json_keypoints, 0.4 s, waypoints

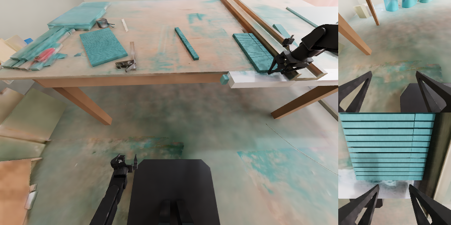R 651 -512 21, 14 1 -99, 3 -100 -1, 65. L 303 298 -350, 84 8 -53, 0 -99 -15, 100. Base. Camera 220 25 362, 50 0 -87, 0 -100 0
{"right": {"points": [634.1, -513.8, 140.3, 649.3, -469.7, 21.7, 651.9, -555.1, 21.1]}, "left": {"points": [201.8, 287.9, -286.3, 303.2, 238.9, -359.0, 302.9, 357.2, -340.6]}, "base": [0.0, 0.0, 0.000]}

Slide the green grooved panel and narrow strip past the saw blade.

{"right": {"points": [633.9, -514.2, 140.3, 649.0, -470.2, 21.7, 651.6, -555.4, 21.1]}, "left": {"points": [201.8, 287.9, -286.2, 303.2, 239.1, -359.0, 303.0, 357.0, -340.6]}, "base": [9.8, -1.8, 0.000]}
